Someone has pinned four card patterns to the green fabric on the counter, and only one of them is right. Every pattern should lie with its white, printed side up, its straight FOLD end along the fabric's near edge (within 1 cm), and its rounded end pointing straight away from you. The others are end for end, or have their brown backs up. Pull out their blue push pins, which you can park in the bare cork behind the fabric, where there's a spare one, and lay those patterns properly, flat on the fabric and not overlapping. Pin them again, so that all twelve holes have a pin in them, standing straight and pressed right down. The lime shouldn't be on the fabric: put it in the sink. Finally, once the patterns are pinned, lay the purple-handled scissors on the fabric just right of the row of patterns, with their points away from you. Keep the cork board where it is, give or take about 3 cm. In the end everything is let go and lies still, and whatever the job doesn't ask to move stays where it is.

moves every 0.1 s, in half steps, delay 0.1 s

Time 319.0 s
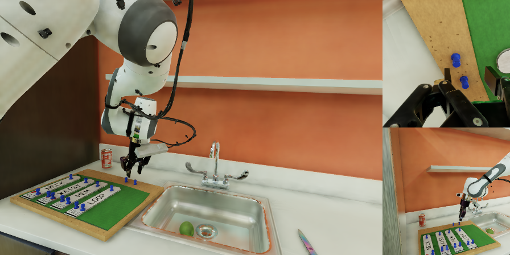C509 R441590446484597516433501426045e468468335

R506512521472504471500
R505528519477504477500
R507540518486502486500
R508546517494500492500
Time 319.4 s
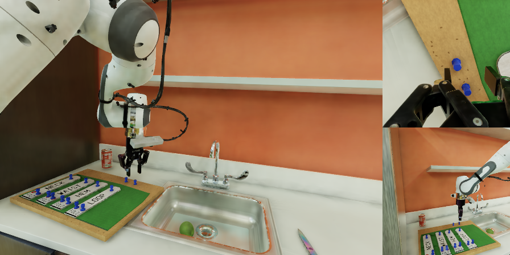C509 R442590446499600500432499427045e459466343

R505548516
R502546516
R498544520
R495542522
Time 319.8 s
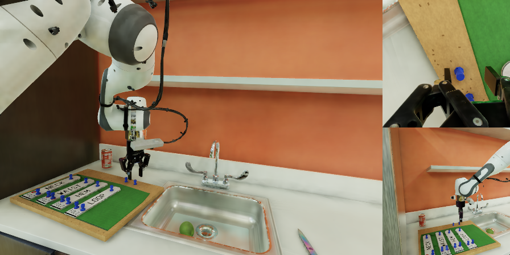C509 R444594445501600498431499427045e458468345

R492536525
R489536524
R490536526
R490532526
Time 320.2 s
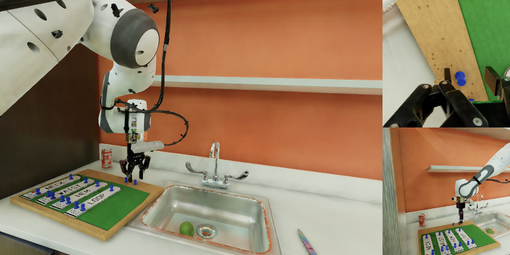C509 R444596445501600497431499427045e459469346

R488528527
R488526527
R488524527
R490522526
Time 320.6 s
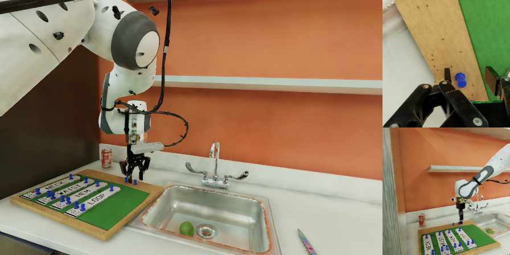C509 R444597445501600497431498427045e459470346

R490522526
R490522523
R492516516
R497510510
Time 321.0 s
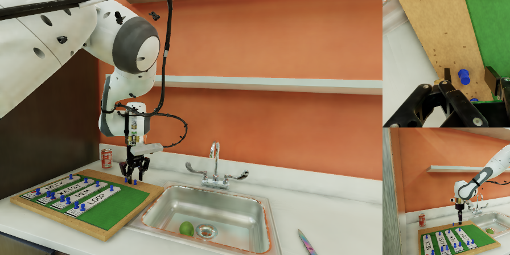C509 R442600447500600499432500427045e459472348

R501502504
R503496500
R502494499
R500494497
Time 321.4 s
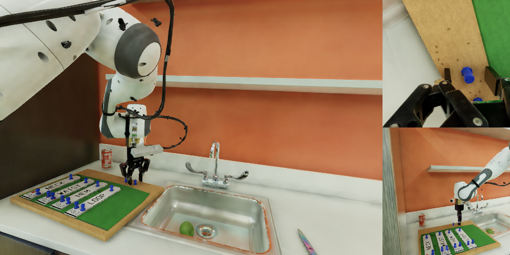C509 R442601449500600500432500427045e459473349

R499494496
R501496494
R501496494
R501496494
R501496494
R501496494
R501496494499500498460
R499496493499500498460
R498498494499500498460
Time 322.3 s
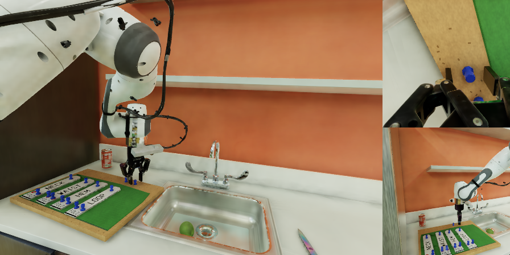C509 R443600449500600500432500427034e459473349

R498498494499500498466
R499500496498502501475
R500500497498502501483
R500500497498502501487
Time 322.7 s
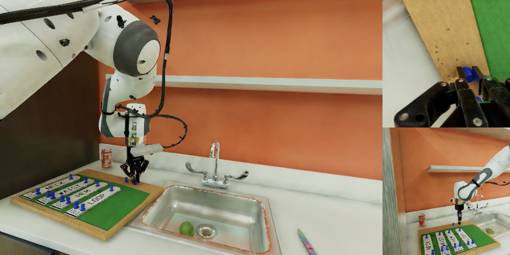C509 R442600448501600500432500427012e459472349

R500500497498500501487
R500500497498500501487
R500500497
R500500497
R500500497
R500500497
R500488497
R499474498
R500458497
R499444498
R499436498
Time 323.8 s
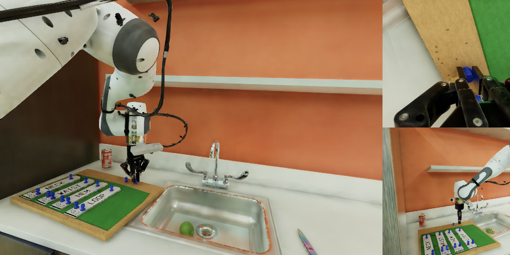C509 R443597448500600499431500428012e458471348

R499434498
R488436494
R477440487
R448460477501496502490
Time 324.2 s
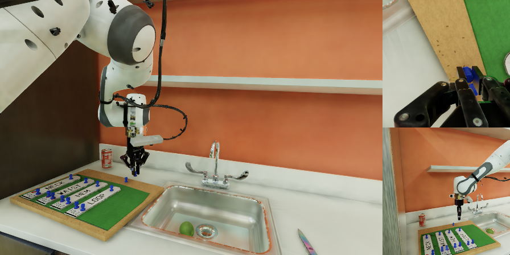C509 R442589449501600499430500428012e456467345

R428474471
R413488465502498503490
R434494476
R431494481505500503490
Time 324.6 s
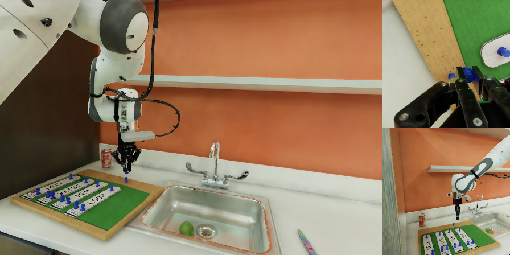C509 R431586443500600498432498427012e453462343

R425494483508500504490
R411494481509502505490
R425494486510502503490
R422492486510502503490
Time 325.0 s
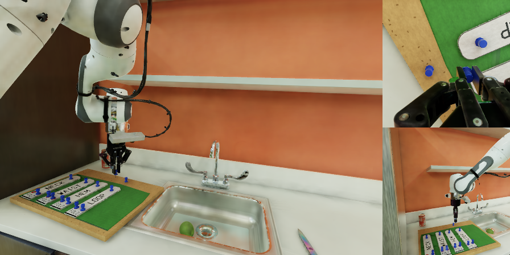C509 R420586439498600499432498427012e449460342

R419490485510500503490
R409490483508500504490
R423490487508500504490
R420490487508502504490
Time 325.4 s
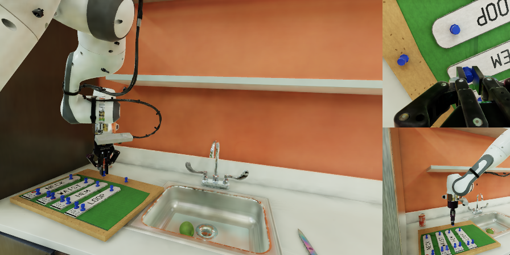C509 R411586436498600500432498427012e446458342

R418490486509502505490
R408490484509502505490
R423490487508502504490
R420488487510502503490
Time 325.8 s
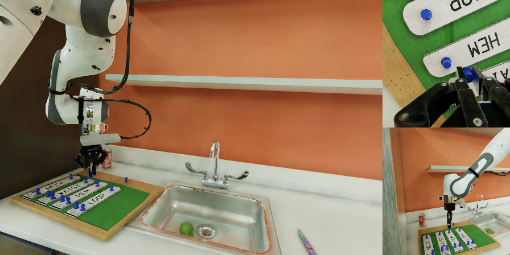C509 R398587432497600501432498427012e441456341

R416488488511502504490
R406488485509500505490
R422488488509500505490
R417488489509500505490
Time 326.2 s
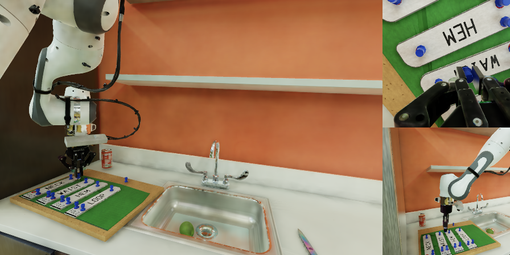C509 R388587429496600502432499427012e438455341

R413488487509502505490
R403488485509502505490
R419488488508500504490
R416488488508500504490
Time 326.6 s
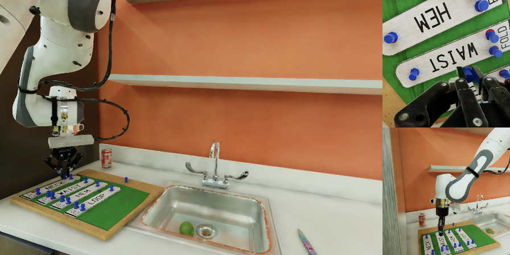C509 R377587425495600503432499427012e434454342

R414488489509500505490
R405488486509500505490
R421490491509500505490
R423492490509500505490
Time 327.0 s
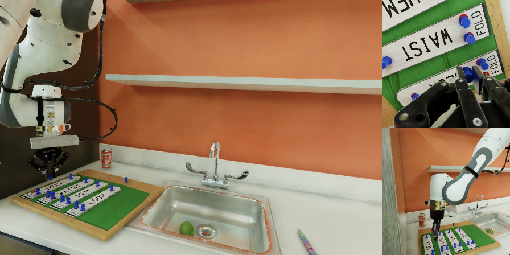C509 R365586421494600504432499427012e429454342

R428494493509500505490
R432498495509500505490
R450498502510500503490
R465510507510500503490
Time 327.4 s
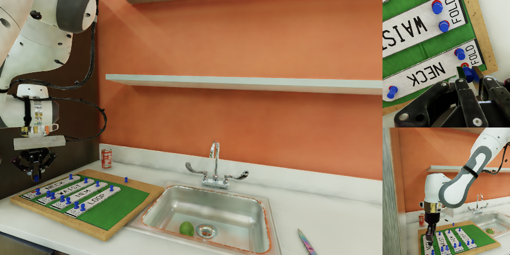C509 R355586417492600505432498427012e425454343

R477520513510500503490
R482526517510500503490
R482522517508498504490
R481522515507498505490
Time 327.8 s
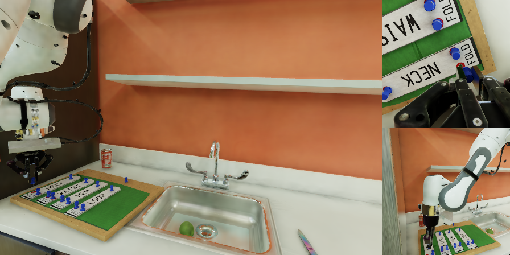C509 R354588417493600506431500428012e423454344

R481522515505498506490
R481522515505498506490
R480524516505498506490
R478524515507498505490
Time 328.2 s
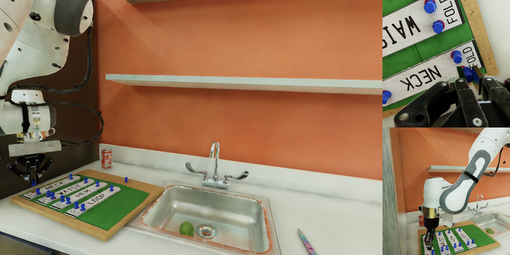C509 R355591417493600506431500428012e423455345

R477524516507498505490
R477518516505498506490
R477512516505498506490
R478508517505498506490
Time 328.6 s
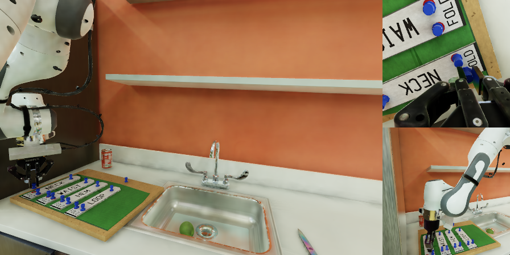C509 R354594416493600506431500428012e423456346

R478506517507496505490
R477504519507496505490
R475504517507496505490
R478504515
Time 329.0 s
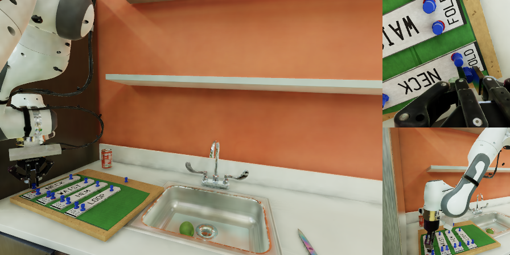C509 R353594417493599508431501427012e423457347

R486504511
R492504509
R498502507
hold
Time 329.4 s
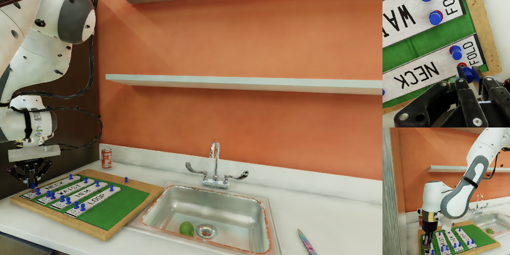C509 R351594419491599509432500427012e422458348

hold
R502498499
R502498496
R502498496
R503498498
R503498498
R503498498
R503498498
R501498502
R499500506
R499500506
R499500506
R499502506
R498502504
R498502504
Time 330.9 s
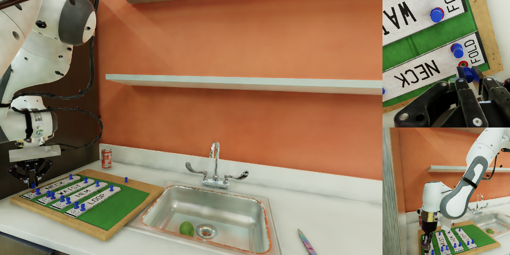C509 R351595419491599509432501427012e422458349

R498504501
R498504501
R500504500
R500506500
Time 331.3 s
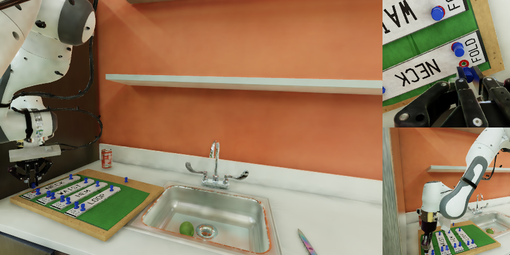C509 R351595420491599510432501427012e422459349

R500506500
R500506500
R500504500
R500504500
hold
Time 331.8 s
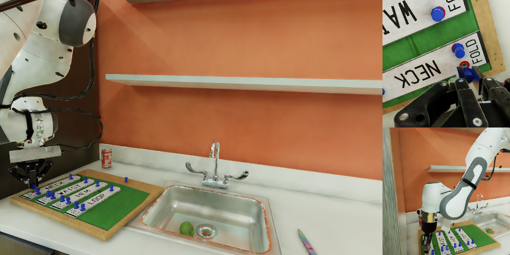C509 R351596420491599509432501427012e422459350

R500502500
hold
hold
R500502500
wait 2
R500502500
R498502501
R498502501
R497502500
R497502500
R500502500
R500502500
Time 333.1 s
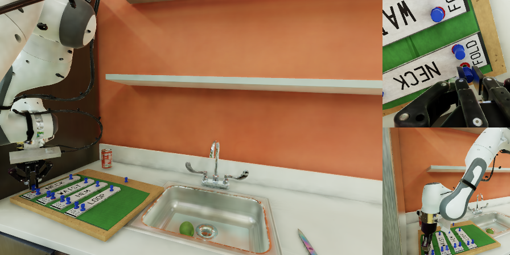C509 R351597420491599509432501427012e422460350

R500504500
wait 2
R497502500
R497502500
R499504498
hold
R499508498
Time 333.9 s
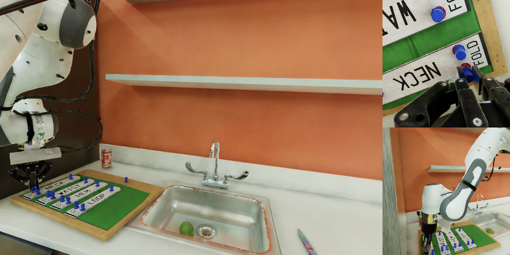C509 R351597420491599509432501427012e422460351

R499510498
R499516498
R499520498
R499522498
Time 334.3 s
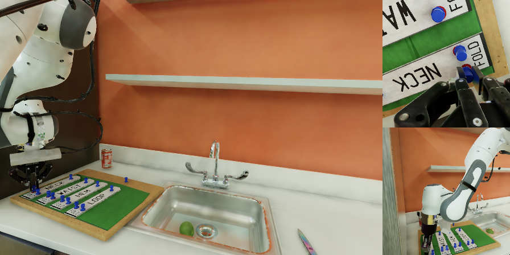C509 R351598420491599510432501427012e421460351

R499518498
R500514497
R500514497
R500514497
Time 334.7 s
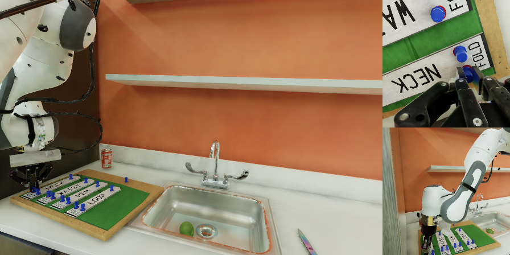C509 R351599420491599510432502427012e421461352

R500514497
R500514497
R500514497
R500514497
R500514497
R500514497
R500514497
R500514497
R500514497
R500506497
R502496496
R502496496497500500533
R502496496497500500533
R502498496497500500533
R502498496497500500525
